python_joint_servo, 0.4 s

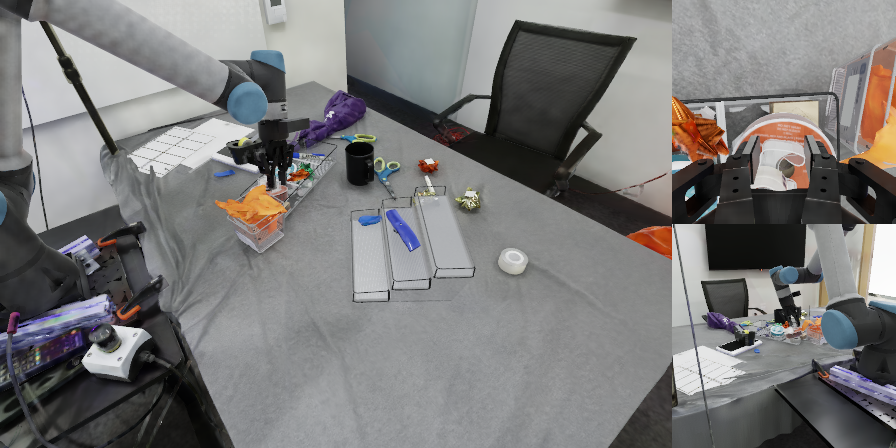R joints -187 -61 103 -120 -106 58, 552 -6 84, -23 -25 -94, -86 -40 32, 34. Camera 264 -727 611, 40 62 -67, 81 -58 -6
arm.servo_j([-3.272, -1.062, 1.797, -2.102, -1.854, 1.017])
arm.gripper.move(0.034)

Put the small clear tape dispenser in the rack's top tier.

arm.servo_j([-3.264, -1.074, 1.776, -2.066, -1.853, 1.025])
arm.gripper.move(0.000)
